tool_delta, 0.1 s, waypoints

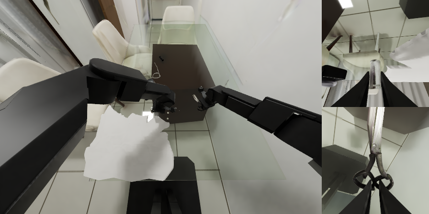R 290 589 340, 0 100 1, 92 0 39, 13. L -48 572 316, -54 84 7, -12 0 -99, 20. Base. Camera 609, 0 86 51, 100 0 0

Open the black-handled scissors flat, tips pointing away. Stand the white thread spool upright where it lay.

R497501504500499500487 L507503503499500500488 B500500501
